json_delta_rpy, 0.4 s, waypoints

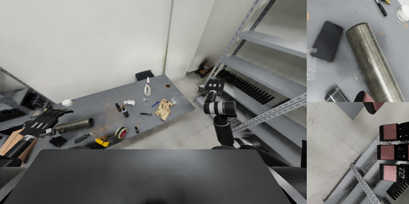R 625 -487 334, 76 15 -63, 16 -99 -4, 40, tips -23 92 160, -33 131 159, -39 153 137, -35 171 109. L 376 738 184, 43 -65 -63, -71 -67 21, 122, tips -34 -91 164, 68 -223 214, 64 -250 188, 62 -267 155. Base. Camera 113 -3 881, 61 -1 -79, 0 -100 1

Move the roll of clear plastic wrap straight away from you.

{"right": {"position": {"x": 0.4, "y": 0.1, "z": -11.8}, "rotation": {"roll": 0.0, "pitch": -0.1, "yaw": 0.0}, "grip": 0.33, "thumb": {"thumb_x": -0.2, "thumb_y": 0.2, "thumb_z": -0.7}, "index": {"index_x": -0.3, "index_y": -0.6, "index_z": -0.5}, "middle": {"middle_x": -0.2, "middle_y": -0.4, "middle_z": -0.3}, "ring": {"ring_x": -0.2, "ring_y": -0.5, "ring_z": -0.4}}, "left": {"position": {"x": -1.4, "y": -0.7, "z": -13.0}, "thumb": {"thumb_x": 0.2, "thumb_y": -0.1, "thumb_z": 0.0}, "index": {"index_x": 0.4, "index_y": -0.1, "index_z": 0.0}, "middle": {"middle_x": -0.3, "middle_y": 0.1, "middle_z": 0.0}, "ring": {"ring_x": -0.2, "ring_y": 0.1, "ring_z": 0.0}}, "base": {"forward": -0.1, "left": 0.0, "turn_left": 0.0}}
